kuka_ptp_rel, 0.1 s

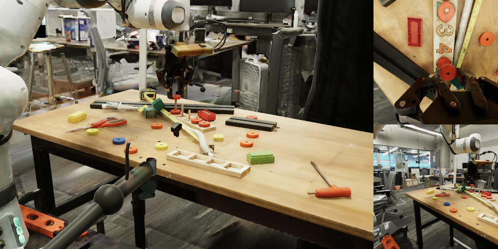R joints 1 38 4 -77 -2 115 -64, 726 50 78, -1 0 -100, -93 36 1, 35. Camera -446 -809 437, 78 54 -30, 57 -82 0

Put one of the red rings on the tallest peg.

GRIP(12.5)
